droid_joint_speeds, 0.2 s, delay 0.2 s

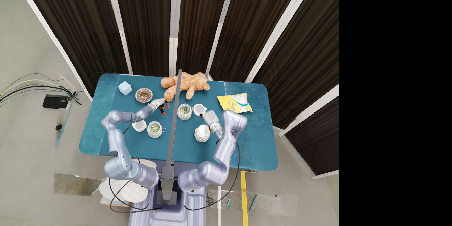R joints 80 -63 -34 -119 -41 77 -30, 399 -234 142, -8 17 -98, 80 60 4, 98, tips -47 67 136, -55 153 140, -55 70 80, -68 75 69, -80 72 53. L joints -68 -86 -17 -67 16 17 14, 497 41 81, -27 -70 -66, 96 -24 -14, 46, tips 10 88 124, 29 130 141, 27 75 86, 41 74 67, 63 71 73. Camera -177 -11 1370, 46 2 -89, 8 -100 1

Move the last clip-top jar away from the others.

[-0.13, -0.16, 0.05, -0.18, 0.01, 0.35, -0.46, 0.01, 0.000, 0.000, 0.000, 0.000, 0.000, 0.000, 0.000, 0.000, 0.000, 0.000, 0.000, 0.000, 0.000, 0.000, 0.000, 0.00, 0.00, 0.00, 0.00, 0.00, 0.00, 0.00, 0.58, 0.000, 0.000, 0.000, 0.000, 0.000, 0.000, 0.000, 0.000, 0.000, 0.000, 0.000, 0.000, 0.000, 0.000, 0.000]
